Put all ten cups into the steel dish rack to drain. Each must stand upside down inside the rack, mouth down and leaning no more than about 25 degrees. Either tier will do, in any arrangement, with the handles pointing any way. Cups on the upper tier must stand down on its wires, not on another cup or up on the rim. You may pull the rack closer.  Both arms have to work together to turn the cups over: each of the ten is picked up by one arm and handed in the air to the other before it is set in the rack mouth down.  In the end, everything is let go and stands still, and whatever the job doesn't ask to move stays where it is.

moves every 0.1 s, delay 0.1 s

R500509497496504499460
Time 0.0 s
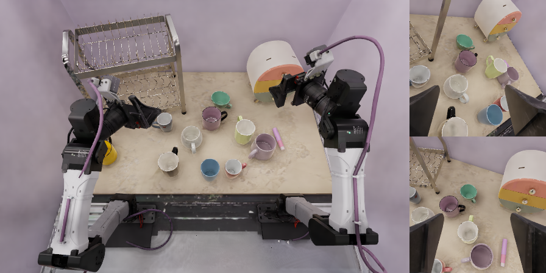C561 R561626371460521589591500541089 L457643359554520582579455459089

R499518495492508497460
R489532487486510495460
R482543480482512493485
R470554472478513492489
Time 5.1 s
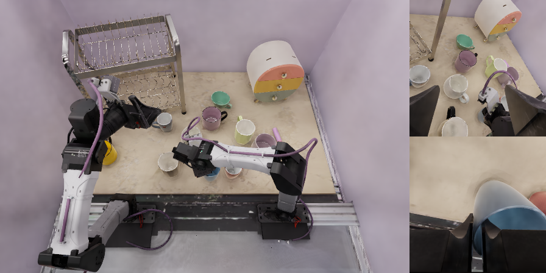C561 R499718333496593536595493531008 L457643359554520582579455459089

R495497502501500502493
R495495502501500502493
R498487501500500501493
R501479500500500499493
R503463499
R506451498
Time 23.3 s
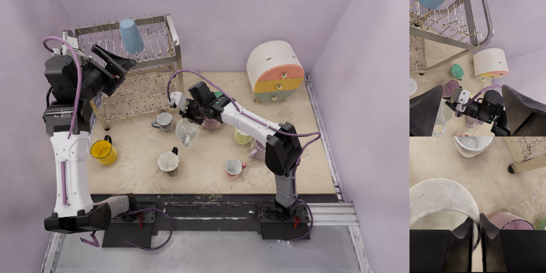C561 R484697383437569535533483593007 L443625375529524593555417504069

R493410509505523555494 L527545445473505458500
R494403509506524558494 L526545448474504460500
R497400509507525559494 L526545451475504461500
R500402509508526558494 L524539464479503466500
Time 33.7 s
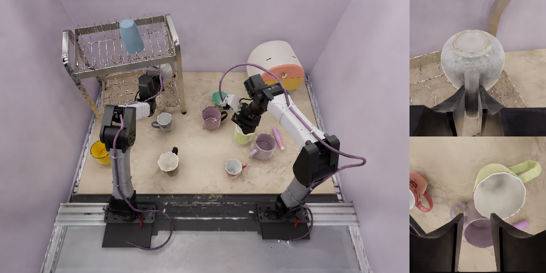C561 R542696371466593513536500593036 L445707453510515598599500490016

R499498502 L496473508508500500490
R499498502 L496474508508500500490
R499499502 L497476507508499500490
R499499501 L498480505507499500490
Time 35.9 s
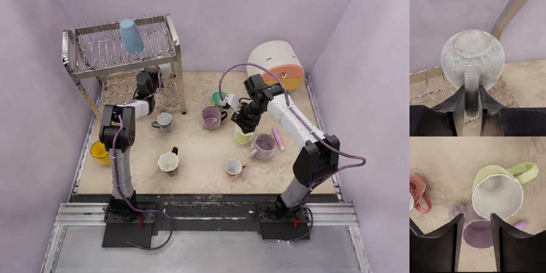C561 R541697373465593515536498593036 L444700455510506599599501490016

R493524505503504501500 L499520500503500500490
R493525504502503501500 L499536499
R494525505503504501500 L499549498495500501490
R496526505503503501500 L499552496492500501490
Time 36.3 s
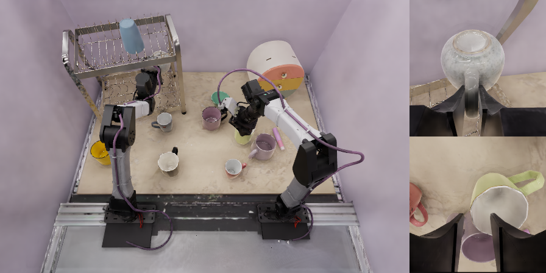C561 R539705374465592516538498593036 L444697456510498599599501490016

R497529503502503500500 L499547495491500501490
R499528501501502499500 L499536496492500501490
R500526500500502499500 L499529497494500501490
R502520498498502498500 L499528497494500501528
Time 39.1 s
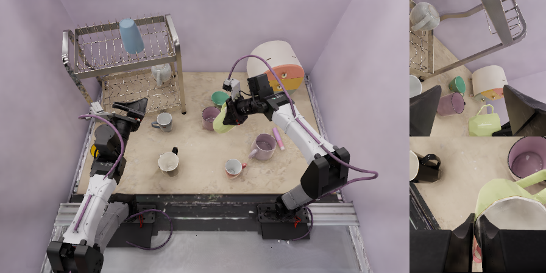C561 R516679372422556528555538575006 L447656369511500599536407496088

R443391498512511560494 L546499457475507462500
R447388495513511560494 L548506474477509469500
R452386494514513561494 L546510488479508476500
R458393494513513556494 L533524506480504488500
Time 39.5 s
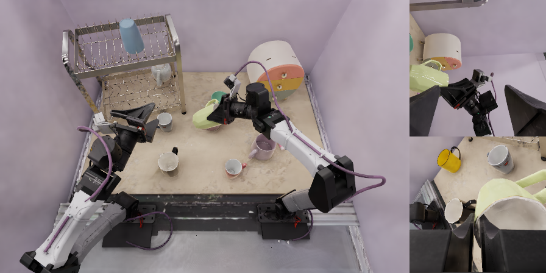C561 R500668370411524538545561566006 L464642354530497595497400498088

R464400493513513552494 L526536519482501498500
R474415494512510541494 L516543521483499504500
R484431497511508531494 L510544515485498507500
R495445503510506522494 L506539510486498507500
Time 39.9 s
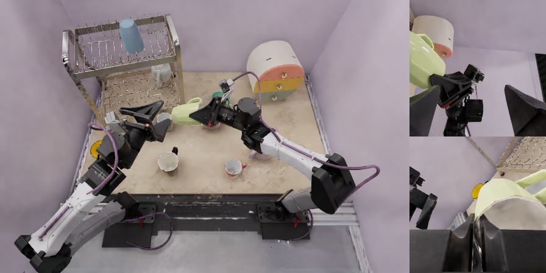C561 R487658365410498544529572562006 L469643356532502595491401505088

R502453505510506517494 L504537507487499507500
R505455505511505514494 L504537507487499507500
R506454502512503513494 L505537507488499507500
R505454500513502512494 L506537507488500508500
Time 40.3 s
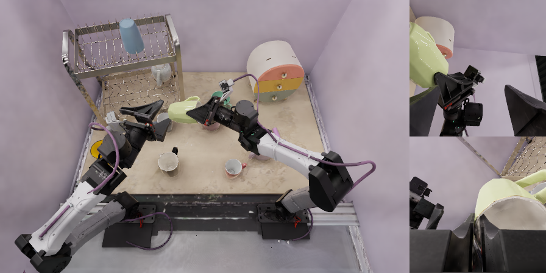C561 R487658367412496548530575560006 L468643357531502595490401505088

R505455499513502512494 L505537507488499508500
R505456499513502512494 L505537507488499508500
R505459499512502511494 L504534505489499507500
R504463498510501509494 L502527502491500505500
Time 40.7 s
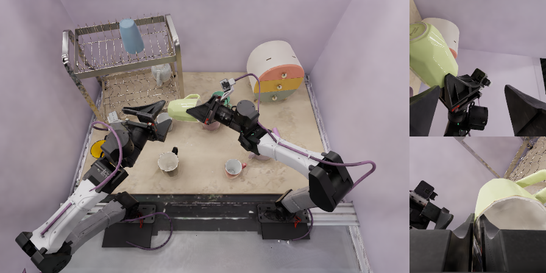C561 R487654367413491549528573562006 L469648359530508595493401511088

R504469497508500507494 L501519499494500504500
R503475497507500506494 L500512499497500503500
R502480497505500504494 L500508499
R501488498503500502494 L500503499
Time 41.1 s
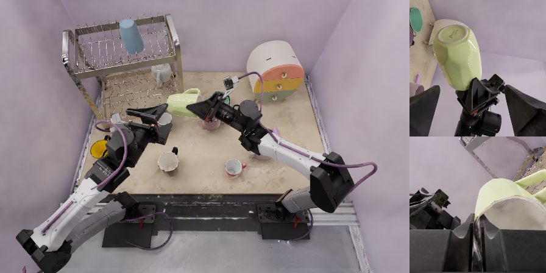C561 R487649367414484549524571566006 L470652359530514594496401516088

R500497500
R500504501 L500496499
R499508501 L500496500
R499508501 L500497500
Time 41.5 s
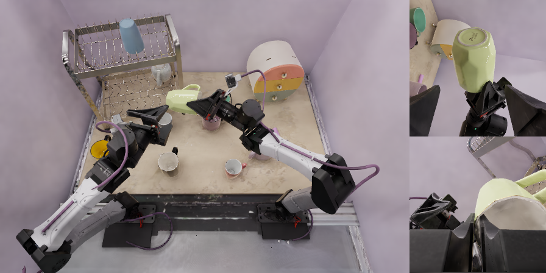C561 R488645366415480548522570568006 L469653358530515594497401516088

R499508501 L500497500
R499507501 L500497500
R499507501 L500497500
R499507501 L500497500
R499506501 L500497500
R499505501 L500497500
R500504501 L500497500
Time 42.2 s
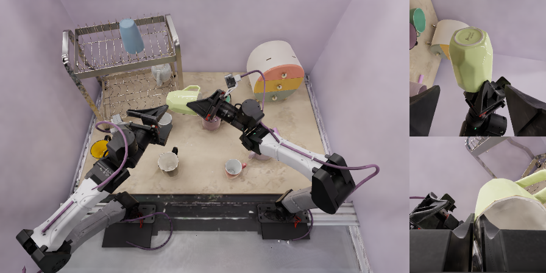C561 R488646367415482549523570567006 L469653358530514594497401516088

R500503500
R500502500
R500502500
R500502500
R500502500 L503494506502500496500
R500502500 L507489512504500493500
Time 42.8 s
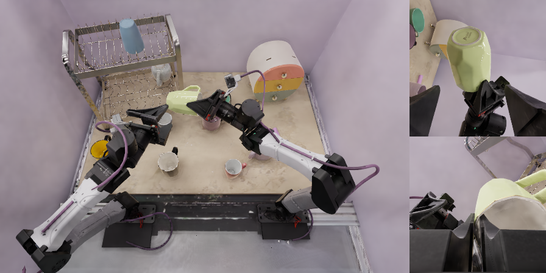C561 R488646367415482549523570567006 L470652358530513594497401515088

R500502500 L513492527504500492500
R500502500 L519499539502500492500
R500502500 L519507547499499494500
R500502500 L518509547499500495500
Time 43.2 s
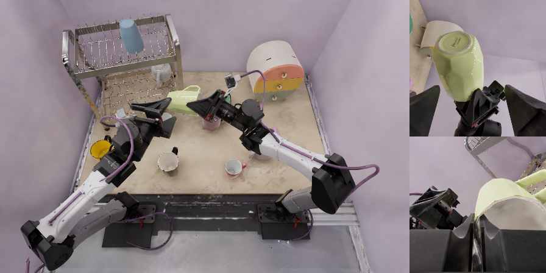C561 R488646367415482549523570567006 L474653368529511595494401513088

R500502500 L512508536498500496500
R500502500 L507505527498500497500
L502496515500500497500
R499498499 L500493509500500497500
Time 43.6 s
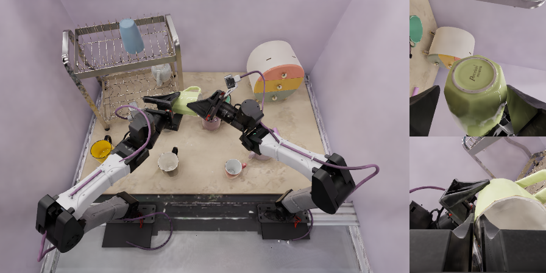C561 R488647367415483550524571566006 L478660378528516595495402518088

R499497499 L499492504500500497500
R499497499 L499492503500500497500
R499497499 L499492503500500497500
R499498499 L499492503500500497500
R500498500 L499493503
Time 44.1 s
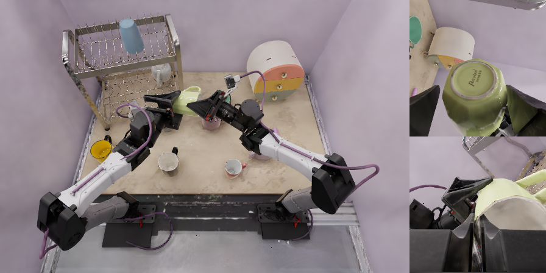C561 R488647367415483549524571566006 L478659379528515595494402518088

R500498500 L499496502
hold
hold
hold
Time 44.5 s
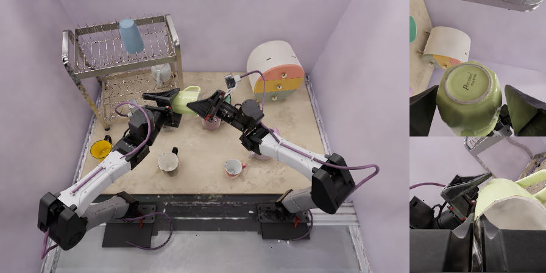C561 R488646366414482549523570567006 L478657379528514595491402517088

L500502500
hold
hold
hold
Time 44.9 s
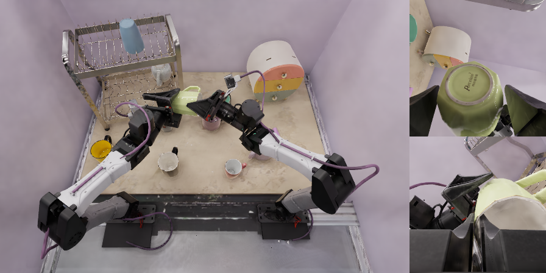C561 R488646366414482549523570567006 L478658379528515595492402518088

hold
hold
hold
L500500500500500500460
L500500500500500500460
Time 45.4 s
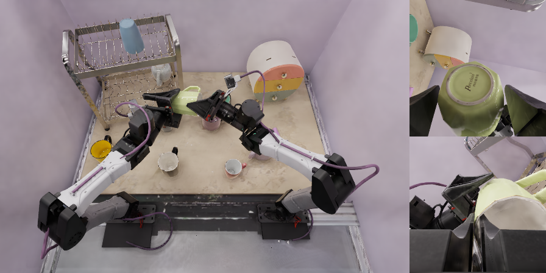C561 R488646366414482549523570567006 L478658379528515595492402518077

L500500500500500500460
L500500501500500500460
L500499500501500500460
hold
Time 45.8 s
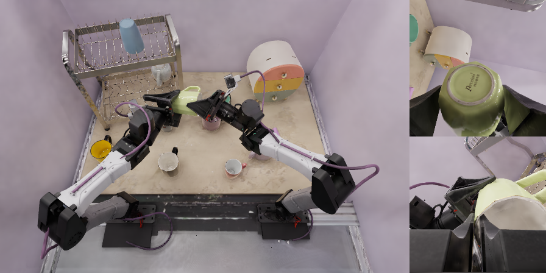C561 R488646366414482548523570567006 L478658379528515595492402518078

R499501500500499500530
R499501500500499500530
R506503496499498500527 L501499500
R512510493496498497500 L501494498502501500490
R529512487496498497500 L495492500503502504490
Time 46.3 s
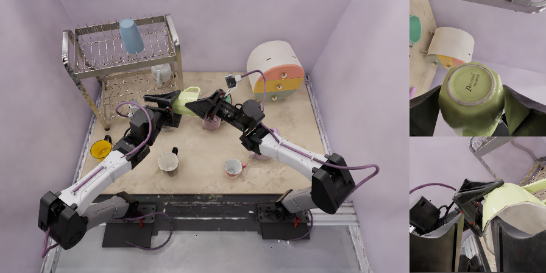C561 R488645366414479547521569569036 L478660379528517594493402520078

R546514482495498496500 L488490501504502508490
R552520483492500492500 L477476507506501519490
R547526485489500489500 L470461510510500528490
R535548485482501478500 L471433513516500535490
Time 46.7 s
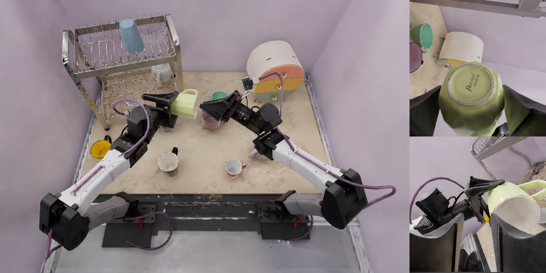C561 R504639362416475548522565573036 L471660382524523594509403522078

R528573486474503467500 L475419514520502540490
R526590482470505457500 L480419515519502544490
R529593476469507450500 L481424515518501546490
R531589473471508448500 L482429516517500546490
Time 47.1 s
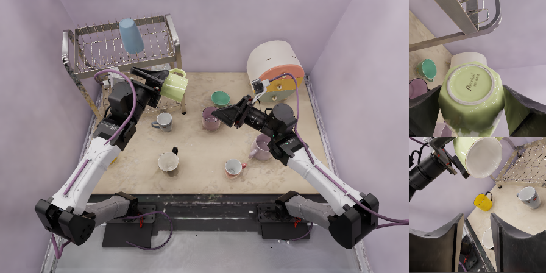C561 R511648357415501553541566563036 L464634388518513597545411504078

R532588470471510446500 L483431517517499546490
R532590467471510445500 L482432522519497545490
R534590468472511444500 L483431526520497545490
R536591470472512444500 L483431535523495543490
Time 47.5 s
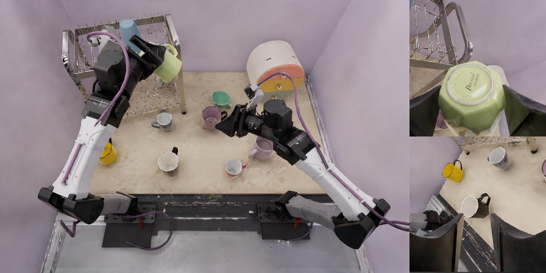C561 R514659350427540555568553551036 L461614396516504599578438490078

R538588469473512444500 L483430543525494541490
R538586468475512445500 L486445555526493535490
R539583467477511447500 L490458564525492530490
R536582469480510453500 L494476565522493525490
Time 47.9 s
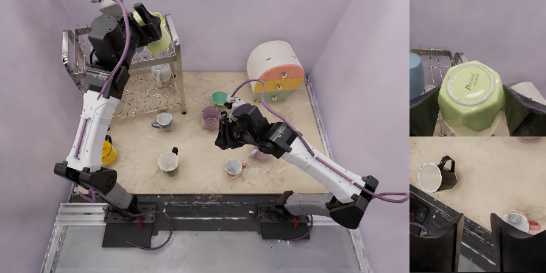C561 R515679344456576548588526539036 L456601414510491599595472487078

R534577472482509458500 L497483562520494521490
R530562479487508469500 L497486549517496517490
R528552483490506476500 L495483538516496515490
R530538484492505481500 L495482524514497510490
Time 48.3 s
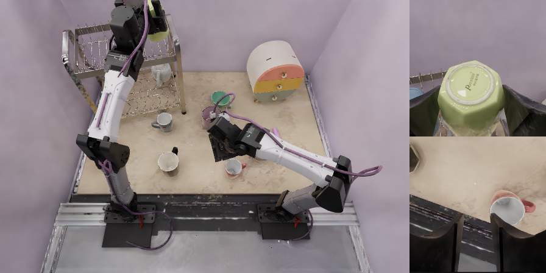C561 R516696340479589541594507534036 L456611436508490599599493491078

R529525485493504484500 L496483515512498507490
R526519487494503487500 L497477504511499504490
R526518487494503487500 L498471497511500501490
R526518487494502487500 L497467494512500500490
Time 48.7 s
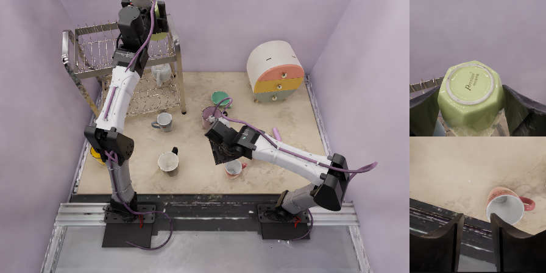C561 R517698339481590540594505533036 L456615442508491599600501492078

R526517487494502487500 L497465492512500498490
R526517487494502487500 L498465492512500498490
R526517487494502487500 L498466492511500498490
R524516488494502488500 L498468492510500498490
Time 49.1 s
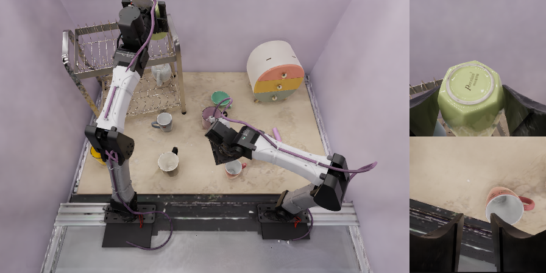C561 R518699339483590540595503532036 L456613442508488599600502492078

R521512489495502489500 L498473493509500498490
R516508491496501492500 L499483495506500499490
R512504493497501494500 L499494497
R508502495498500496500 L499500498
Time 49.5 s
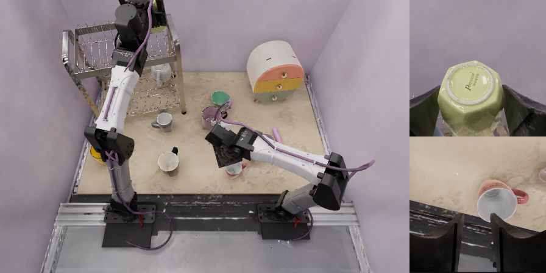C561 R523702337491592537595497531036 L455606441507479598600501493078

R504500497 L499502498
L500503498
L500503498
R498499501 L500503498
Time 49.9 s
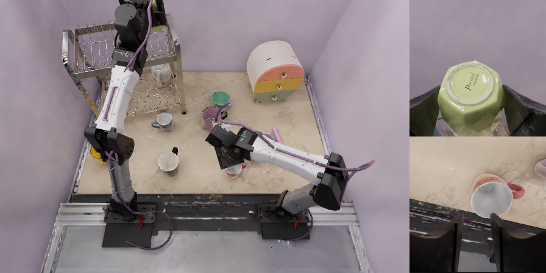C561 R524702336493593536595495531036 L455606441507479598600501493078

R498499501 L500502498
R498499501 L500500497
R498499502 L500498497
R498499501 L500499497
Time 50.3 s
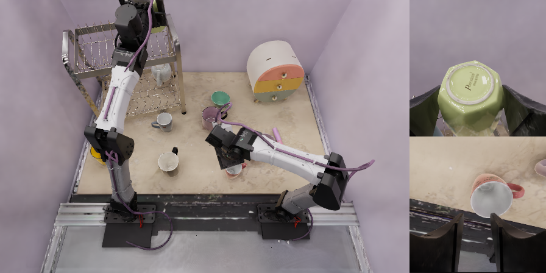C561 R524702336494593536595495531036 L455607441507480598600501493078

R498499501
R498499501 L500502500
R498499501 L501504501
R498499501 L501505502
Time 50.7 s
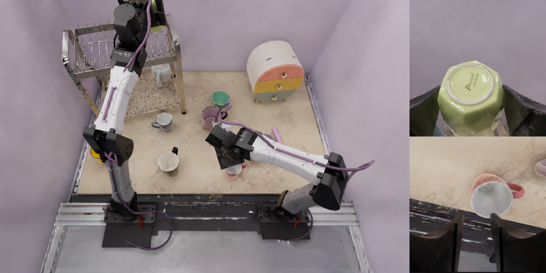C561 R524702336494593536595495531036 L455606440507479598600501493078

R498499501 L501504502
R498499501 L501503502
R498499501 L501502502
L501502502
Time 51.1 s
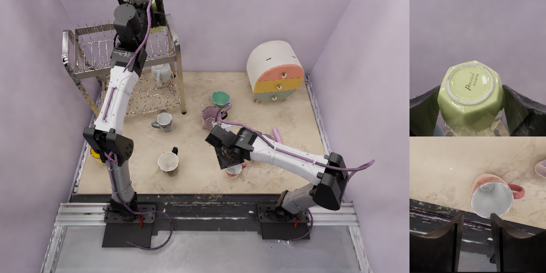C561 R524702336493593536595495531036 L455606440507480598600501493078

L501502502
L500502502
R495504503501499503500 L501511502495501500490
R490510505502498504500 L501521503491501500490
R490518504502497504500 L501533503487501500490
R493526502501497502500 L500540503484500500490
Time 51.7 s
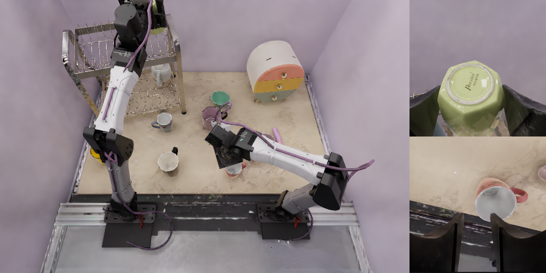C561 R522704337490592538595498531036 L455610440508486599600502492078

R496530500500496501500 L499543503485500499490
R496530499500496501500 L499542502487500499490
R496530499499497501500 L499536501490500498490
R496530499499497501500 L498526498493499498490
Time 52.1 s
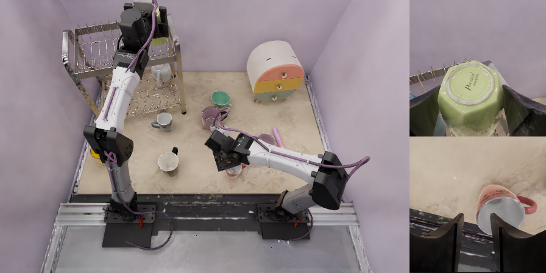C561 R521712337489592538595498533036 L456625442509502600600503491078

R498529498499497500500 L497513495496499497490
R501528496498497499500 L496504493498499497490
R504520494497498499500 L497503494499499497490
R505513494497498498500 L497503497
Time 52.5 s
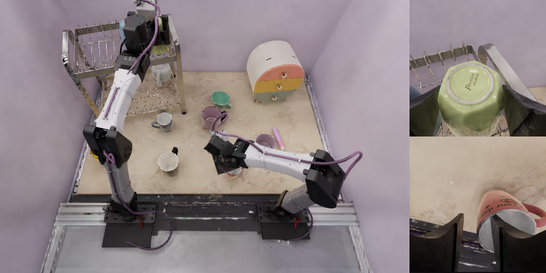C561 R522719337490592538594497533036 L456629441509505599600503491078

R504507494497498499500 L497502498
R504505495497498499500 L498502499
R504505495498498499464 L498502500499499498514
R503505495498498499464 L498503500499499498511
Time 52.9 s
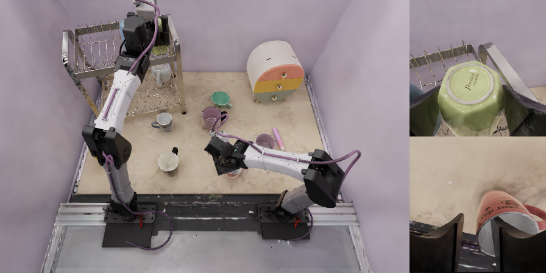C561 R522720337490592538594496533024 L456629441509505599600502491078

R503506495498498499477 L498502500499499498511
R503506492496498499494 L498506500
R503504492496498499494 L498510494496499500500
R503503492496499499494 L498513489494499501500
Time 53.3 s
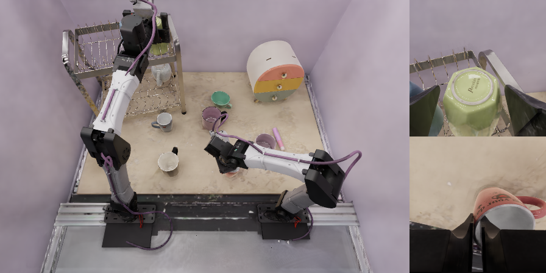C561 R522719338490592539594495534007 L455626439509501600600500491088

R506495490495499498494 L497510476494499501500
R509487489494499497494 L497502466495500501500
R509470489494499497494 L498500448492501497500
R507454492496499498494 L500499437490501493500
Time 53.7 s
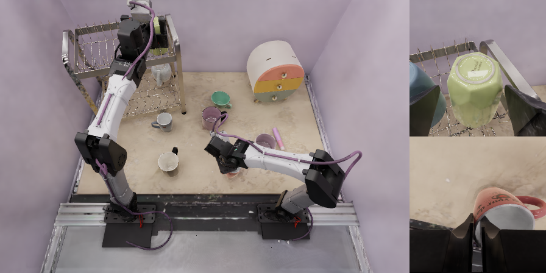C561 R523717336493593536594494534007 L453625430509504600600499491088

R500448497499499502494 L503503428483503481500
R496449500502498505494 L507508423477505471500
R485450507508496513494 L511513427473507463500
R472447515513494521494 L513521432470509459500
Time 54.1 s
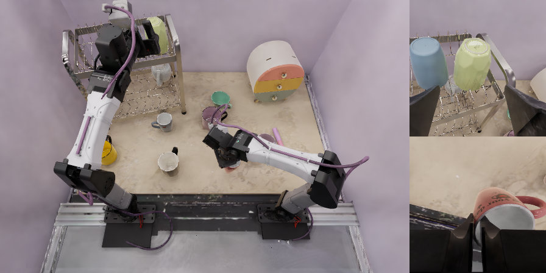C561 R520703338488591539594498534007 L452615406512507599596475490088

R458436524521491531494 L515530441468510458500
R446423532527489539494 L513536448467509458500
R439413536531488545494 L514543453466509459500
R437408537533488547494 L515549455465510459500
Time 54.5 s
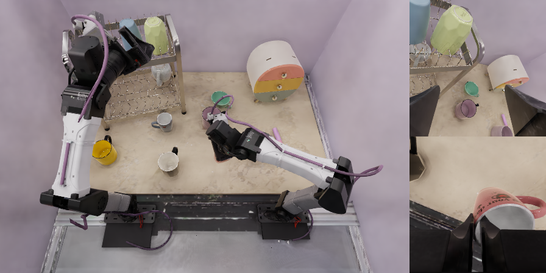C561 R508688345461576552589516542007 L452616387525518595577437492088

R440408535534487547494 L515552458464511459500
R443408534534488547494 L515553460464511460500
R448408533535488547494 L516553463465511460500
R450403530536488548494 L517553464466512460500
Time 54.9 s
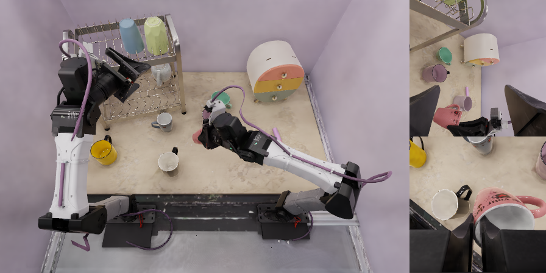C561 R493673354434542562575535556007 L453627373539529587547412508088

R456411527533489544494 L516553467466511460500
R461422524529490538494 L515550470468510461500
R472441517523492529494 L516544480473508466500
R481454511518494522494 L516541487477507470500
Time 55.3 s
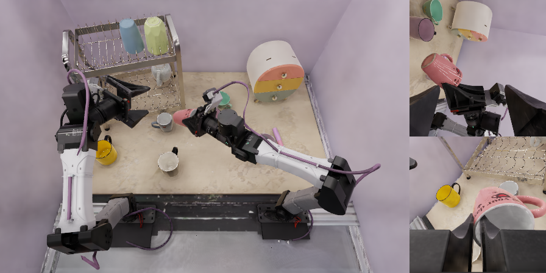C561 R482661361423511563561542567007 L455642364553535577518406530088

R491464504513496515494 L518534496482506479500
R498472501510497510494 L518531502484505486500
R501475500509498508494 L514520505489504492500
R502476500508498507494 L511514504492504495500
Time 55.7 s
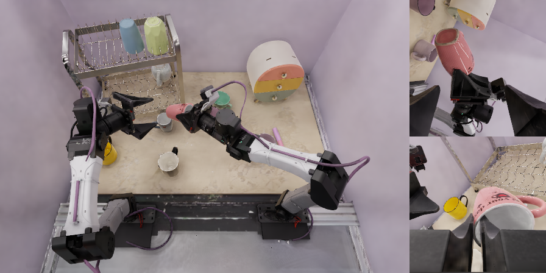C561 R478658364421502562556543570007 L458652361562534571499410544088

R502476500508498507494 L507511504494503497500
R502476500508498507494 L505511503494503498500
R502476500508498507494 L505511502494504499500
R502476500508498507494 L505512502494504499500
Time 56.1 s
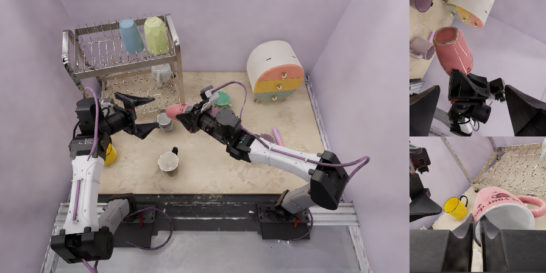C561 R478658364421501562556543571007 L459652362563533570497411545088

R502477500507498507494 L505511502494503500500
R502479499506498506494 L504509500495503500500
R501482498505499505494 L502506499497502500500
R501487498503499504494 L500503498
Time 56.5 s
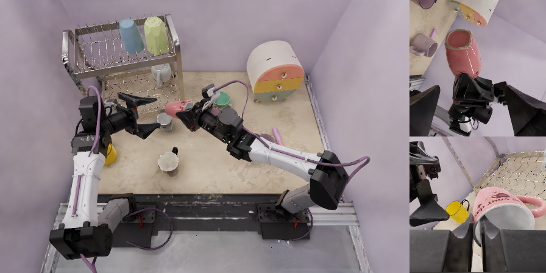C561 R478655364420495560553542574007 L461654362565536567497413549088

R502491498
R502494498
R502497498
R502497499
